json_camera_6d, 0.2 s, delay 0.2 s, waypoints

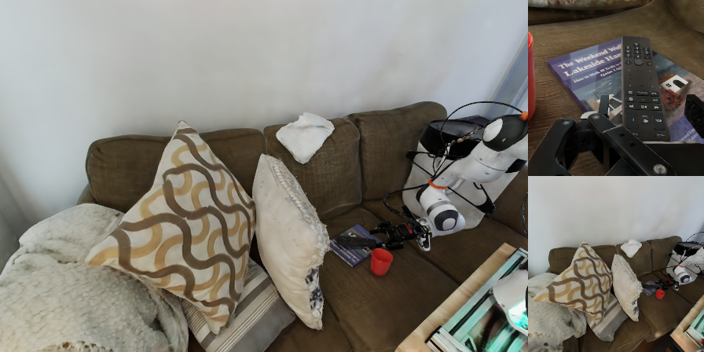R 483 278 1135, -94 27 22, 3 -55 83, 73. Camera 873, 7 -83 -55
{"arm": {"position": [0.483, 0.278, 1.135], "rotation": [-0.346, -0.789, -0.507, 0.034, -0.551, 0.834], "gripper": 0.073}}

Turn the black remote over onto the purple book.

{"arm": {"position": [0.466, 0.197, 1.083], "rotation": [-0.660, -0.637, -0.399, 0.030, -0.553, 0.833], "gripper": 0.088}}
